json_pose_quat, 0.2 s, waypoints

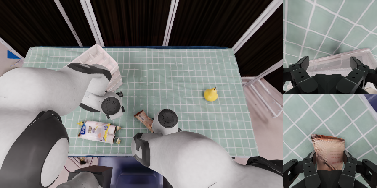R 297 -97 25, 0 -1 -100, -80 60 -1, 54. L 462 190 43, 40 24 -88, -49 87 1, 85. Camera 178 -7 869, 36 2 -93, 8 -100 1
{"right": {"position": [0.297, -0.097, 0.025], "rotation": [0.002, 0.449, -0.894, 0.006], "gripper": 0.054}, "left": {"position": [0.462, 0.190, 0.043], "rotation": [0.232, -0.247, 0.939, 0.066], "gripper": 0.085}}

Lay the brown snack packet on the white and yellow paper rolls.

{"right": {"position": [0.298, -0.083, 0.063], "rotation": [0.001, 0.469, -0.883, 0.003]}, "left": {"position": [0.445, 0.176, 0.067], "rotation": [0.218, -0.265, 0.938, 0.048], "gripper": 0.083}}
